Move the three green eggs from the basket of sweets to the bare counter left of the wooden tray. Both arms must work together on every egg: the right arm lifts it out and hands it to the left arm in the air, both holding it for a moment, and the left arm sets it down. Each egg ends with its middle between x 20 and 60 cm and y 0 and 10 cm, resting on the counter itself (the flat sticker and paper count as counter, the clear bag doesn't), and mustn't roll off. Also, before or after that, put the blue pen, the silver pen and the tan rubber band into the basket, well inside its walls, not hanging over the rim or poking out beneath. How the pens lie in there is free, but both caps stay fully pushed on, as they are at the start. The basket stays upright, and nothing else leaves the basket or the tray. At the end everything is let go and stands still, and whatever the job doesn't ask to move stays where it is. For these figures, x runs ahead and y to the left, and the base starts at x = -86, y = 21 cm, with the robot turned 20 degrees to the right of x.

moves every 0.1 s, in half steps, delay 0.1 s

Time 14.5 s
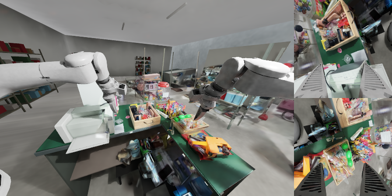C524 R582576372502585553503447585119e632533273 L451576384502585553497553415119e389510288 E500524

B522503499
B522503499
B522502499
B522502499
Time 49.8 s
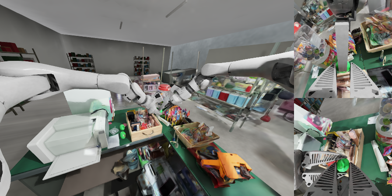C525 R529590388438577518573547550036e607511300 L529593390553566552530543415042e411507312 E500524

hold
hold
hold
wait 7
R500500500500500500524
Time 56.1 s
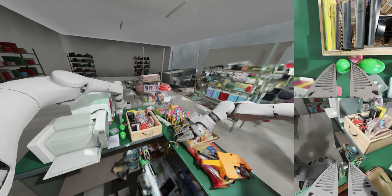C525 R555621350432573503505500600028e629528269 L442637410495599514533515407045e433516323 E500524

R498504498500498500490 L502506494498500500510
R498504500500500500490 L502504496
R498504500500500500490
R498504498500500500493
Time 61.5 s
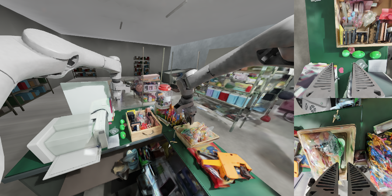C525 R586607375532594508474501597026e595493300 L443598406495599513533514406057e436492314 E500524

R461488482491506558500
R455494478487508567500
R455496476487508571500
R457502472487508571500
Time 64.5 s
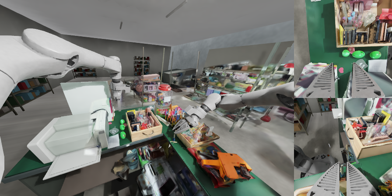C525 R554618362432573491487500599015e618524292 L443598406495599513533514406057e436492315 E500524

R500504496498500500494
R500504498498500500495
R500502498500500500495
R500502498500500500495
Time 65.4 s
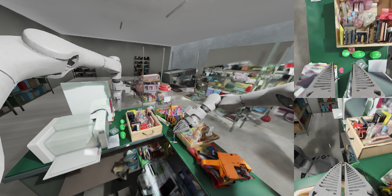C525 R554618362432573491487500599005e618524292 L443598406495599513533514406057e436492315 E500524

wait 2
R500490500
R500480500
R498450502
R496424502
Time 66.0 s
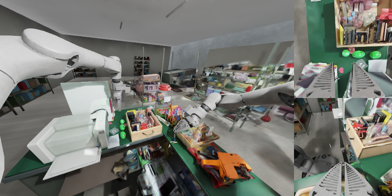C525 R555616361433573490487501599005e618522291 L443598406495599513533514406057e436492315 E500524

R494394506
R492378506
R494388508504500500500e505460480
R498404508504500496500e501464484
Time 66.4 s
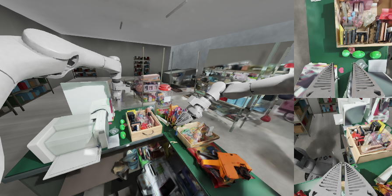C525 R554597361433574490487501599005e619514288 L443598406495599513533514406057e436492315 E500524

R507442512505498482500
R511470516509496470500
R519496519512494453500
R527512523513494441500
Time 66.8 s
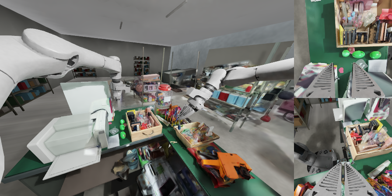C525 R558589363447585492486500599005e616504287 L443598406495599513533514406057e436492315 E500524

R527516525515492435500
R531520525515490431500
R533524522515490429500
R533526522515492429500
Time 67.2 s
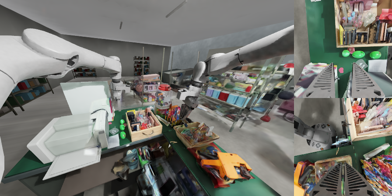C525 R565594368491600500480498598005e601487291 L443598406495599513533514406057e436492315 E500524

R531524523515492429500e382470548
R527524521513490431500e376496554
R523540511509494445500
R512548507506494458500
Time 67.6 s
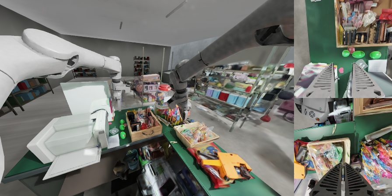C525 R573598374539592512475498597005e579482300 L443598406495599513533514406057e436492315 E500524

R504570502503496476500
R494590500500496490500
R492586492
R491576488
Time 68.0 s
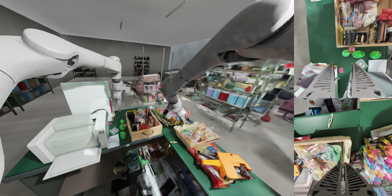C525 R576611376553584516472499596005e568489308 L443598406495599513533514406057e436492315 E500524

R494556490
R494540490
R494522492
R494512492e506514506
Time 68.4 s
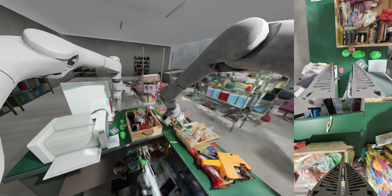C525 R575620376553584516472499596005e567495311 L443598406495599513533514406057e436492315 E500524

R494508492e506510506
R494510492
R492508492
R492506494
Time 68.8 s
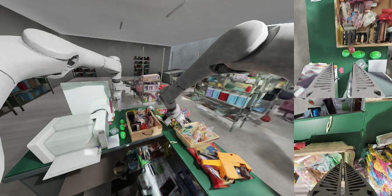C525 R576620375553583516473499596005e568496312 L443598406495599513533514406057e436492315 E500524

R492506494
R496504496
R496502496
R498502498
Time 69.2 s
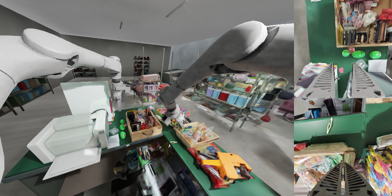C525 R575621375552584515473500596005e568497312 L443598406495599513533514406057e436492315 E500524

hold
hold
hold
R500500500500500500514
R500500500500500500510
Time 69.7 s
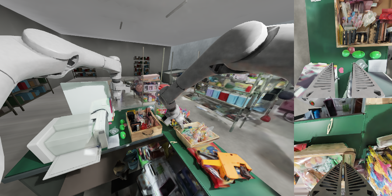C525 R575621375552584515473500596007e568497312 L443598406495599513533514406057e436492315 E500524

R500500500500500500505
hold
hold
hold
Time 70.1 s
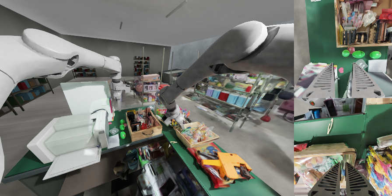C525 R575621375552584515473500596013e568496312 L443598406495599513533514406057e436492315 E500524

R500488502
R500476502
R500444502
R498420502
R486422497500504508514
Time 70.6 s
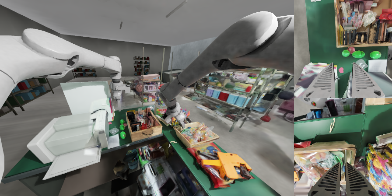C525 R575615374552584514473501596013e569493310 L443598406495599513533514406057e436492315 E500524

R477434489501508516514
R459464470497518528508
R442486459496524536500
R436500453496526542500
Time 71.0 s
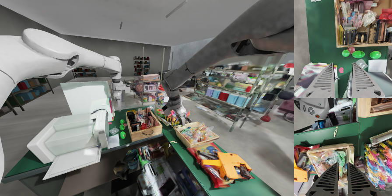C525 R567605369540591508482499598026e575486304 L443598406495599513533514406057e436492315 E500524

R436504451496526544500e585514480
R456522462496522534500e574528491
R475546469495518524500
R491582480497510512500
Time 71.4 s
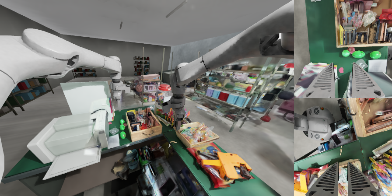C525 R555609360514599501497499600026e588489302 L443598406495599513533514406057e436492315 E500524

R506606490498504504500
R514610489
R518604489e519574525
R514582493e517562519
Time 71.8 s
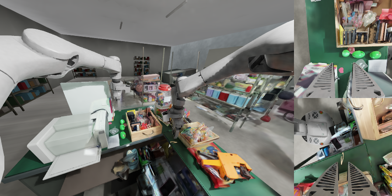C525 R555627359510599500500500600026e591499306 L443598406495599513533514406057e436492315 E500524

R512562493
R510540500
R510528502
R508514502
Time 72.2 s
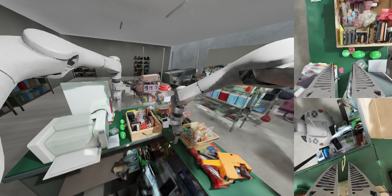C525 R556638358510599499501501600026e593507309 L443598406495599513533514406057e436492315 E500524

R508506502
R508504502
R508502502
R508502502
R508502502
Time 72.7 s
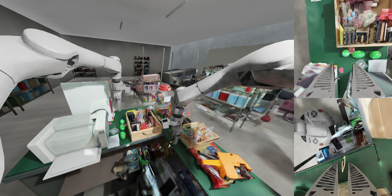C525 R556639358510599499501501600026e593508309 L443598406495599513533514406057e436492315 E500524

R504502502
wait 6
R500502500
R500504500500500500495
R500504500500500500495
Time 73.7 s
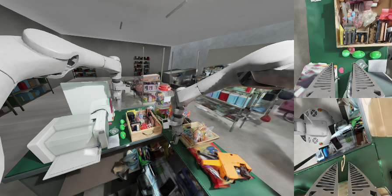C525 R557640358511599499501501600025e593508309 L443598406495599513533514406057e436492315 E500524

R500502500500500500490
R500502502502500500490
R500502502502500500491
R500502500500500500494
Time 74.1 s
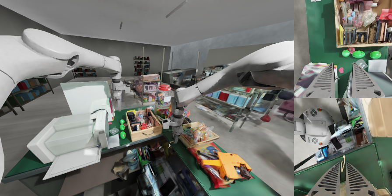C525 R557640358511599500500500600011e593509309 L443598406495599513533514406057e436492315 E500524

R502500500500500500495
R502500500500500500495
R500500500
hold
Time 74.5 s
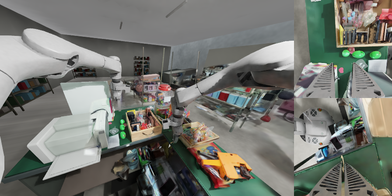C525 R557640358511599500500500600004e593508309 L443598406495599513533514406057e436492315 E500524

R500500500500500500505
R496490498
R492482498
R484452499
R478428497
R480398501
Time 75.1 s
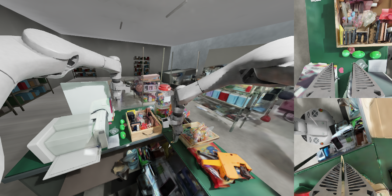C525 R556635357511599499500501600004e593505308 L443598406495599513533514406057e436492315 E500524

R486380503
R495386512502496502500e513452469
R501400518502494502500e517464471
R525436529502486502500
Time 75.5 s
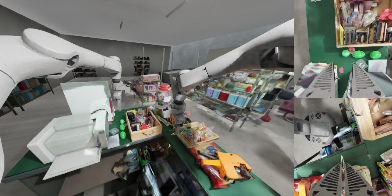C525 R555614357511599499499502600004e594495303 L443598406495599513533514406057e436492315 E500524

R540458544502476504500
R560480551500468504500
R567490559502464504500
R558502549500468504500
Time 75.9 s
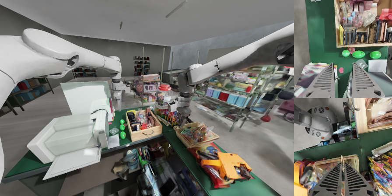C525 R565607366510599501480501598004e599494298 L443598406495599513533514406057e436492315 E500524

R548512538500474504500
R529542521498484502500
R514566509498492502500
R504572502
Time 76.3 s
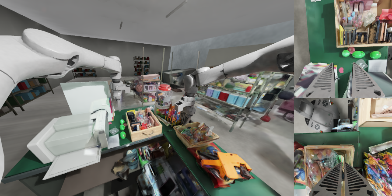C525 R574611373508600503465500594004e604499298 L443598406495599513533514406057e436492314 E500524

R500568498
R500550498
R502536498
R502516500
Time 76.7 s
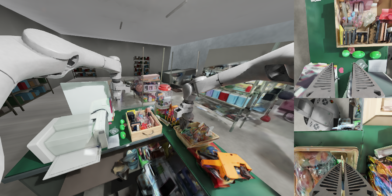C525 R574623373507600503464500593004e604504300 L443598406495599513533514406057e436492314 E500524

R502508500
hold
hold
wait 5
R500500500500502500514
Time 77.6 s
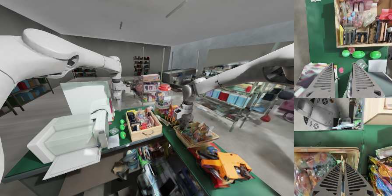C525 R574624373507600503464500593004e604505301 L443598406495599513533514406057e436492314 E500524

R500500500500500500510
R500500500500500500506
hold
hold
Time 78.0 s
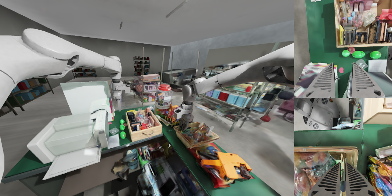C525 R574624373508600503464500593013e604505301 L443598406495599513533514406057e436492314 E500524

hold
R498492498
R498482498
R500458500
R500438502
R496416504
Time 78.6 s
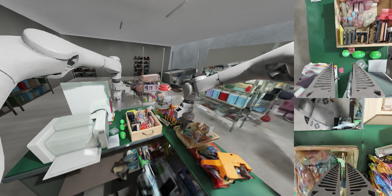C525 R575620372509600502464501593013e604503299 L443598406495599513533514406057e436492314 E500524

R494400506
R490406510
R490420510
R492444506
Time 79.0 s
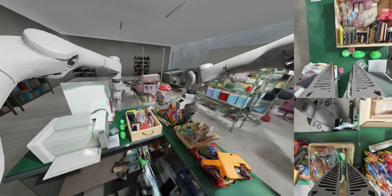C525 R575603372509600502464501593013e604496296 L443598406495599513533514406057e436492314 E500524

R492460506e486468493
R492478504e486474495
R494484510
R494494506
